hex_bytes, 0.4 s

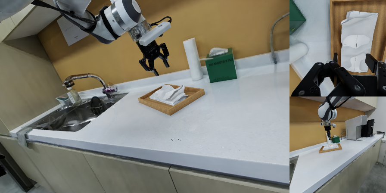R 29 151 732, 20 97 11, -87 23 -44, 59. Camera 294, -11 31 94, 94 34 0

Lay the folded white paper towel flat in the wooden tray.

7FA8BD6F07F47F6813483
